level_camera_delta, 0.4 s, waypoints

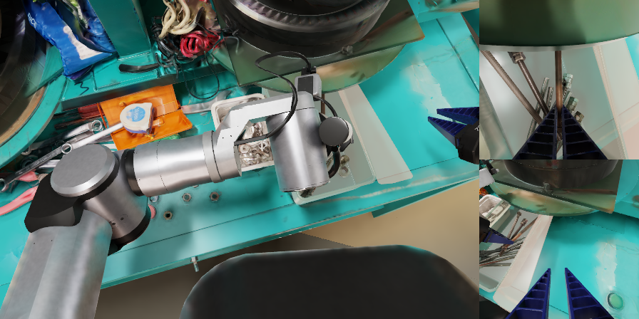R 338 590 253, -49 64 59, 77 0 63, 21. L 167 701 252, 34 86 37, 94 -35 -3, 8. Camera 752, 0 96 28, 100 0 0

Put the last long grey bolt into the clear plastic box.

R500500500500500500501 L501504512500499500510
